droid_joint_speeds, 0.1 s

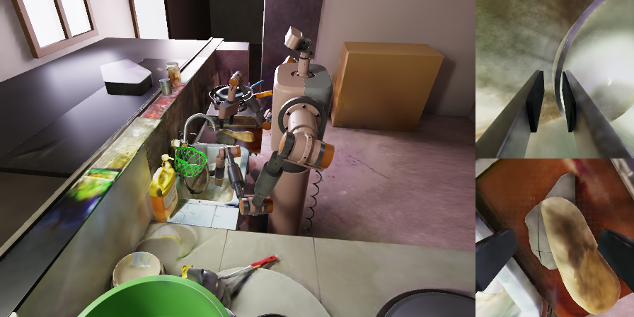R joints 120 -78 -82 -114 3 132 22, 390 -435 232, 20 -12 -97, -54 -84 0, 77. L joints -105 -104 159 -80 -8 72 -77, 375 -99 59, 16 -41 -90, 9 -90 43, 17. Camera 92 1125 1059, 12 -82 -56, -99 -14 0

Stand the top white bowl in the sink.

[0.00, 0.00, 0.00, 0.00, 0.00, 0.00, 0.00, 0.00, 0.07, -0.02, -0.09, -0.05, 0.04, -0.01, 0.06, 0.67]
